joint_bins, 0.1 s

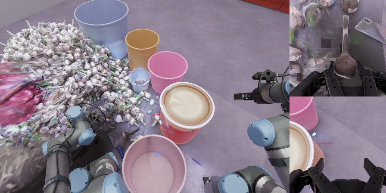R joints -72 -54 -111 -76 82 14, 375 -440 436, 50 0 -87, 2 -100 1, 87. L joints -57 -63 -146 -61 90 66, 280 407 99, 0 0 -100, -55 -83 0, 51. Camera -84 38 1083, 57 3 -82, 4 -100 -1

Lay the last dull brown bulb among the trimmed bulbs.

128 128 128 128 128 128 254 107 118 134 132 128 137 32
